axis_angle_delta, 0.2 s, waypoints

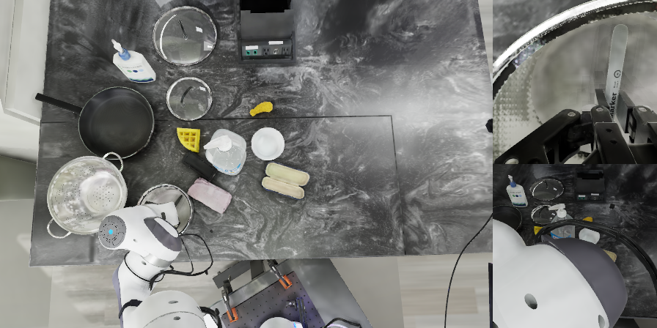R 553 96 32, 2 -10 -99, 89 46 -3, 10. Camera 453 -150 957, 12 -7 -99, -52 -85 0

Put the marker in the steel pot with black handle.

position: 0.2 -0.1 -0.9; rotation: 0.16 -0.99 0.01 1.6; gripper: 0.0
